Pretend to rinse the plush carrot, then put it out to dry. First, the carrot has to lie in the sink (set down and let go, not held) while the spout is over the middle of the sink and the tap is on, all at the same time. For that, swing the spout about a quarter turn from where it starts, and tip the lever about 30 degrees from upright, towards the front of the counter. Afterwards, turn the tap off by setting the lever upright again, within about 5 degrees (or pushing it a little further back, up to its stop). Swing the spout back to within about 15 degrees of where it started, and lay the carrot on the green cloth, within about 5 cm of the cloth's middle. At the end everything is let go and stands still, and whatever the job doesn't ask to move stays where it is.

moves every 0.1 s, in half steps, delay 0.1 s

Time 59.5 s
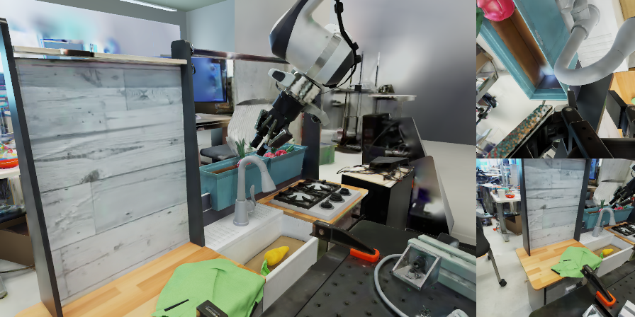C514 R510540442446583512536536414034e583422346

R543518563504492522500
R533540571504492526500
R525558576504494528500
R516568575506494528500
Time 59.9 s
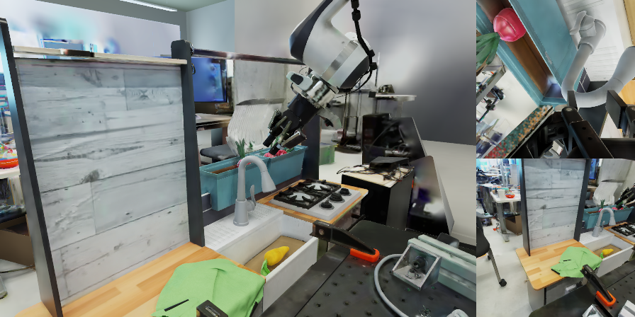C514 R518542449439579512535540415034e590428348

R506580573506494528500
R498586569506494526500
R494580562505494524500
R478582549505496519500
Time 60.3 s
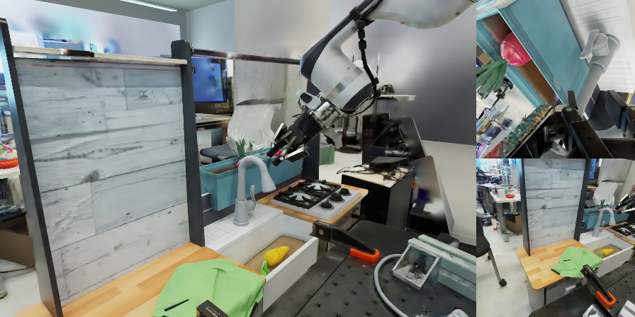C514 R520552457431571513531545417034e594442354

R466584539504496516500
R450582521504496511500
R445574512502494506500
R453558507503496503500
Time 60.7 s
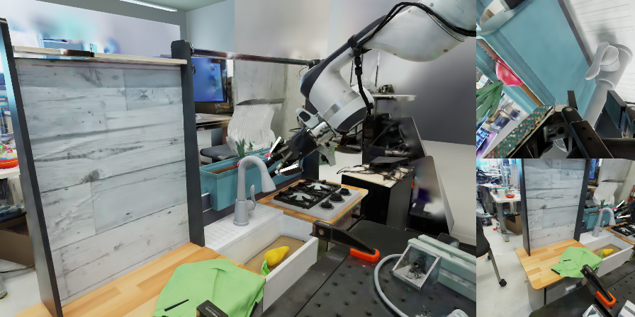C514 R516563461426566514528548417034e594456357

R463548510
R474542510
R480540510
R486536508
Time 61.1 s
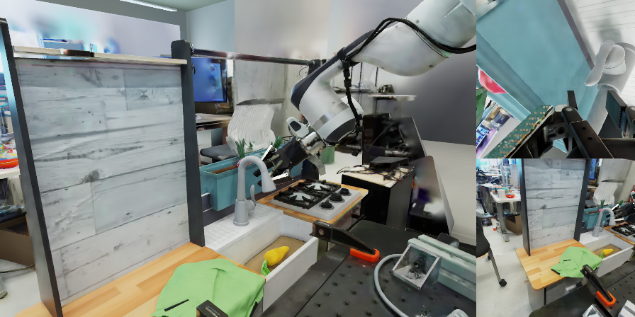C514 R510568460425565513527548417034e590461358

R488534507e491542504
R488534507e490540502
R489534506
R491536505
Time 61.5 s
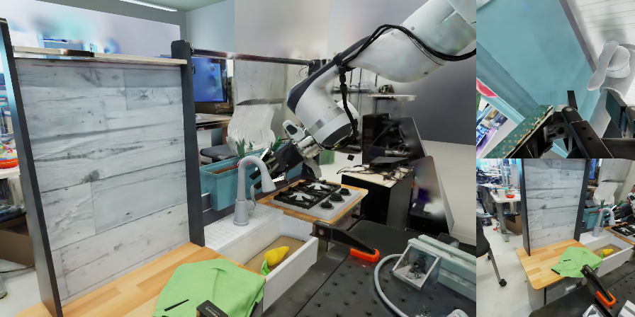C514 R507570460425565514528550418034e589464359

R493536505
R493532505
R496528506
R498524505
